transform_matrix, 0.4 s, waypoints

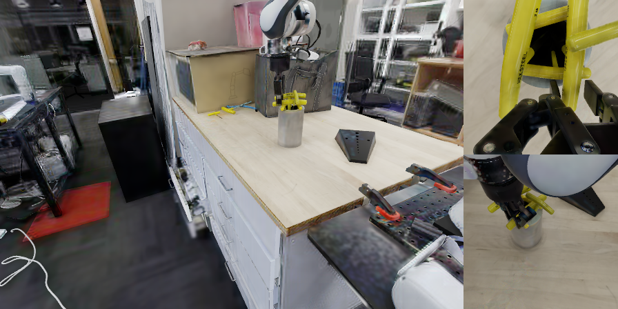R 654 50 185, -5 0 -100, -74 67 4, 34. Camera -100 568 448, 82 -33 -47, -40 -91 -7
matrix: -0.667 -0.743 -0.054 0.654 -0.744 0.668 -0.003 0.050 0.038 0.038 -0.999 0.185; gripper: 0.034

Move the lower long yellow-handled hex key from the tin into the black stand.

matrix: -0.672 -0.739 -0.050 0.651 -0.739 0.673 -0.017 0.048 0.046 0.025 -0.999 0.184
